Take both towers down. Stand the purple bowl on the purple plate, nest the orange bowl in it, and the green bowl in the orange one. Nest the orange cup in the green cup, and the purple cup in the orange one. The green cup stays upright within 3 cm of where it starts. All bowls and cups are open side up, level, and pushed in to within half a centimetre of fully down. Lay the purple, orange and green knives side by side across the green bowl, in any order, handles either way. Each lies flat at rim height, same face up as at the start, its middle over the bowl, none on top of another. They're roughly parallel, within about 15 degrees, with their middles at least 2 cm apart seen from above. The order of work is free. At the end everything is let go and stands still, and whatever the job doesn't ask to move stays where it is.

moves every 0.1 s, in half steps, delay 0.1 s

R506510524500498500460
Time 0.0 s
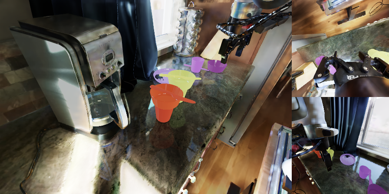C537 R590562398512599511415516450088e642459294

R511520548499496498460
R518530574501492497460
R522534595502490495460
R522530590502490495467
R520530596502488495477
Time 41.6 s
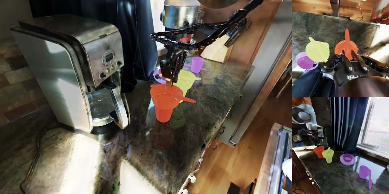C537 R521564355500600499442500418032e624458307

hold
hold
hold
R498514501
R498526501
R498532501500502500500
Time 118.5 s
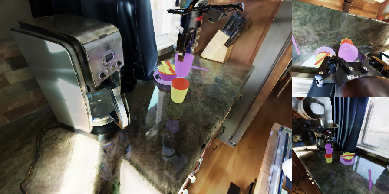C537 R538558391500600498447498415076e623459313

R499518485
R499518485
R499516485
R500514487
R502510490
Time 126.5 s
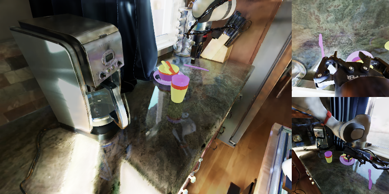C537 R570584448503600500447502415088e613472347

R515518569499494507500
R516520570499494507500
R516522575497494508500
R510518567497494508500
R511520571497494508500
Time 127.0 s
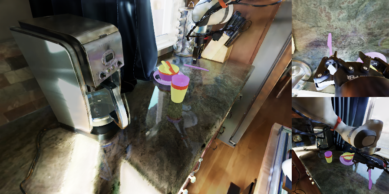C537 R578590463503600501449502414088e612480357

R509520570497494508500
R508518568497496508500
R499510550499496507500
R495508543499496507500
R491504536499494507500
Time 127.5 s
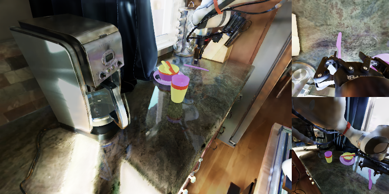C537 R583595473503600501449502414088e612487364

R492500533497494508500
R493500530497496508500
R492498529499496507500
R490498525499496507500
R489498522499496507500
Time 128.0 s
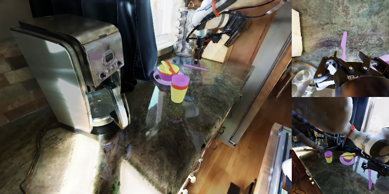C537 R585598478503600500449502414088e612492368

R489496519499496507500
R490496521499496507500
R488494515499494507500
R485492510499494507500
R483490506499496507500
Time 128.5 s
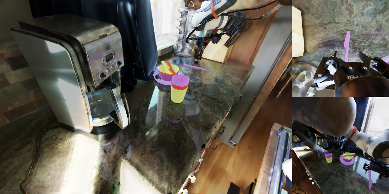C537 R586599481504600500449502414088e612494370

R481488503499496507500
R483488502499496507500
R483488502499496507500
R487490500499496507500
R491492500
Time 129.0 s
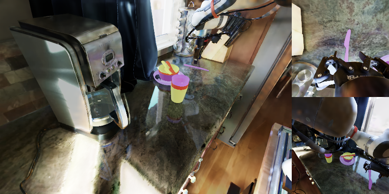C537 R585598481502600500450501413088e612495371

R496496500
hold
hold
hold
hold
R501506497500500500460
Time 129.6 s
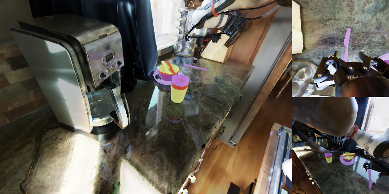C537 R584597482500600500451500413088e612495371

R499510498500500500460
R498514496500500500460
R498518496500500500460
R499520498500500500466
R499520498502500499477
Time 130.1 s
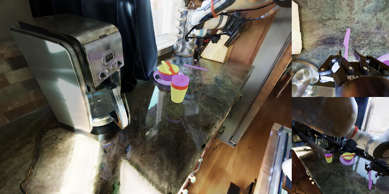C537 R584599481500600499451499413051e612495371

R498522501502500499486
R499524503
R499526503
R498526505
R499526507
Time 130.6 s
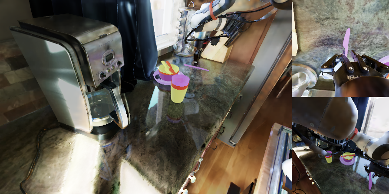C537 R584602480500600498451498413032e612497372

R499524507
R499520507
R499514507
R498510505
R498506505
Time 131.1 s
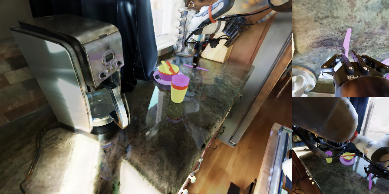C537 R584605480500600498451498413032e612498373

R498504505
R498504505
R498504505
R499504503
R500504500
R501504497
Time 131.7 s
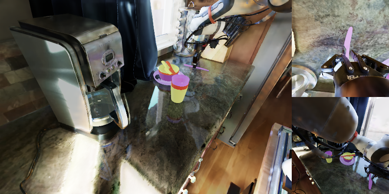C537 R583606481500600499452500413032e611498373

hold
hold
hold
hold
R501498497500502500468
R501498497500502500468
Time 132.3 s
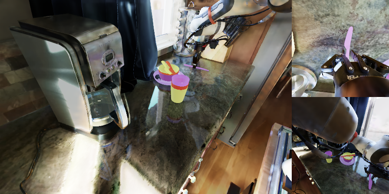C537 R583606481500600500452500413031e611498373

R503498496500502500470
R502498495498500501481
R495478489498504501485
R490458485498506501485
R468444469498520501485
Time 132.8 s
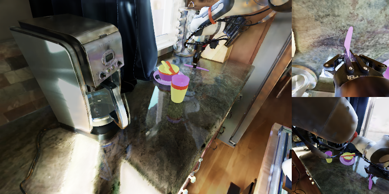C537 R583606481500600500451500413015e611497372

R451436453498530501490
R455444451497528499490
R451448444497532499490
R451452440497536499490
R463462449497532499490
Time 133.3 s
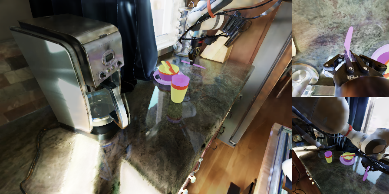C537 R573597475500600501435501424015e609491366

R458460445497534499490
R453458443497538499490
R462464452498532501490
R456460449498534501490
R451458444496536502490
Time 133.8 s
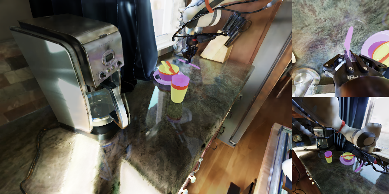C537 R565592466501600501422501437015e606486361

R458464454498532501490
R454462449498534501490
R449462445498538501490
R458466454496532502490
R455466451496532502490
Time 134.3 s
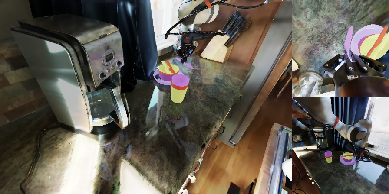C537 R555588458500600501410501456015e604481355

R458466454496532500490
R461468455497530499490
R471474465497522499490
R476478470497520499490
R482484473497518499490
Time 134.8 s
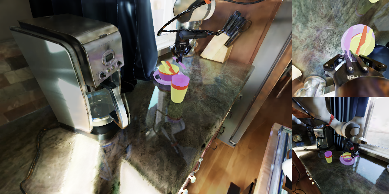C537 R546584450500600501404500473015e602478350

R484486477497516499490
R485486479497514499490
R485486483497512499490
R486486485497512499490
R487486484497510499490
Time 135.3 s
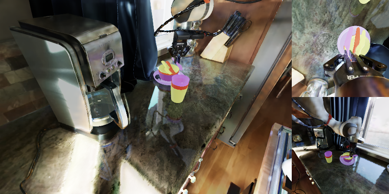C537 R543584447500600501402500481015e601478349

R487486484497510499490
R491486487497508499490
R495484491497506499490
R499486494
R500486496
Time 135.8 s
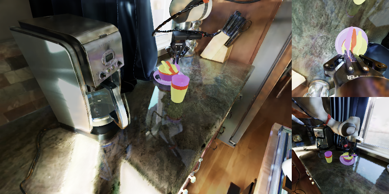C537 R541584445500600501401500486015e600477348

R500486496
R500486496
R499486498
R497490499
R496494502
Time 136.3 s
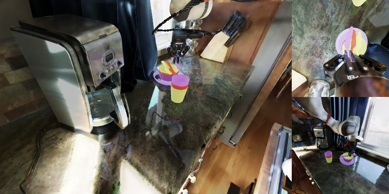C537 R541582444501600500401501486015e601477347

R496498505
R496502505
R496502506
R498504505
R498504505
R498504505
R497504504
R497506504
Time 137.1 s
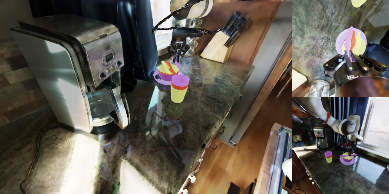C537 R541581444500600499401500487015e601477347

R499504503
R499504503
hold
hold
hold
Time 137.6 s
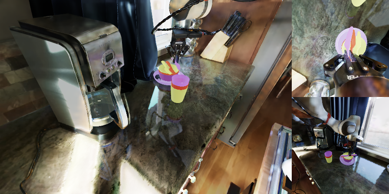C537 R541582444501600499401500487015e600477348

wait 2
R500508500501496502490
R500514500
R500518500501494502490
R500522500501494502490
R500524500501494502490
R499524503503494501490
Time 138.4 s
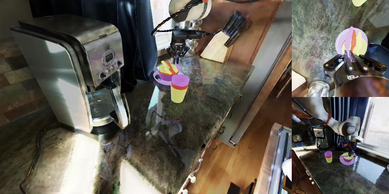C537 R541584444501600499401501486015e600478348

R499524503504496503490
R497520504504496503490
R499514503504496503490
R498508501504496503490
R498504501504496503490
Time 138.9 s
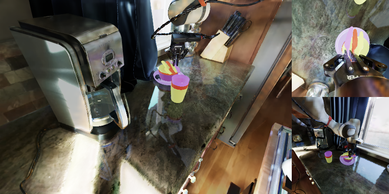C537 R541587444502600498401501486015e599479349

R500504500504496503490
R500504500504496503490
R501504497
R502502495
R502500495
